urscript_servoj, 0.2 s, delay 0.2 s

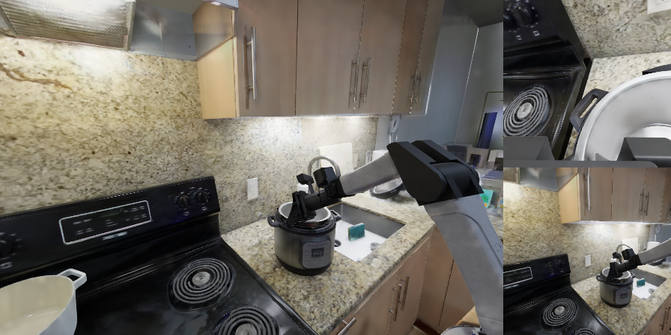R joints -10 125 90 -5 -39 -3, 547 9 139, 70 52 -49, 37 -85 -37, 21. Camera 4 425 515, 87 -43 -24, -44 -90 -3
servoj([-0.1786, 2.1776, 1.5674, -0.0847, -0.6826, -0.0447])
rq_move(184)

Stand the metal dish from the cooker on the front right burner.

servoj([-0.1736, 2.1524, 1.5746, -0.0816, -0.6948, -0.0151])
rq_move(255)
